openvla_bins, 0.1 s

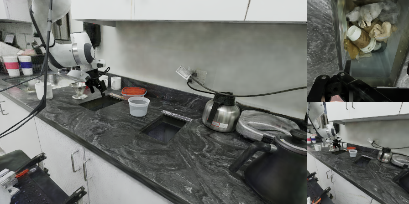R -328 -43 907, 5 82 57, -85 -26 46, 88. Camera 369, 8 -93 -36

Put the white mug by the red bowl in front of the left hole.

116 122 124 127 124 127 254
